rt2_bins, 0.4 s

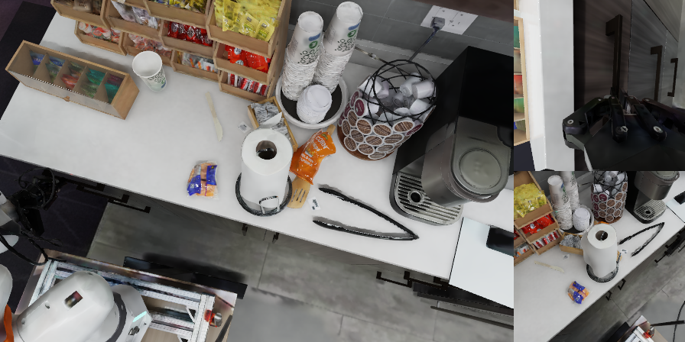R 311 361 90, 73 -29 -62, -65 1 -76, 13. Camera 199 -334 1177, 27 6 -96, 23 -97 0

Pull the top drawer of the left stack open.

0 72 129 128 128 128 128 255
